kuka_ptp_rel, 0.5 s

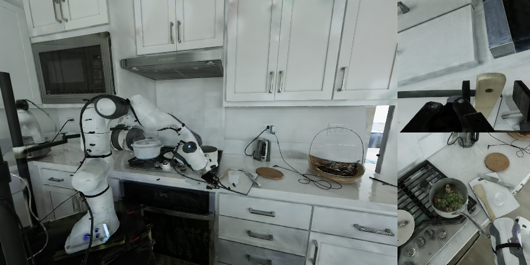R joints -19 6 -4 -133 63 156 -96, 564 -205 19, 55 17 -82, -29 96 0, 45. Camera 55 -817 473, 55 82 -17, 83 -56 0

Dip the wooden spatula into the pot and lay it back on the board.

PTP_REL {A1 0.11, A2 -0.57, A3 -0.13, A4 -0.09, A5 -0.91, A6 -0.16, A7 1.00}
GRIP(0.0)
